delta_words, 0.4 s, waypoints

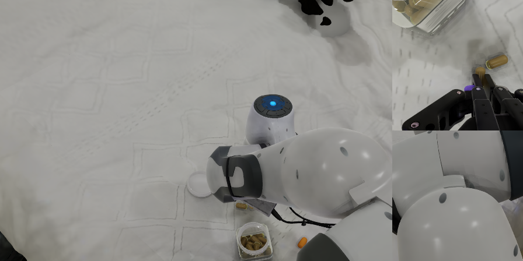R 139 982 559, 1 100 1, -82 0 58, 9. Camera 1011, 0 79 61, 100 0 0

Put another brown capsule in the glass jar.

R left 13 up 115 near 61 tipaway 3 tipright 3 close 8
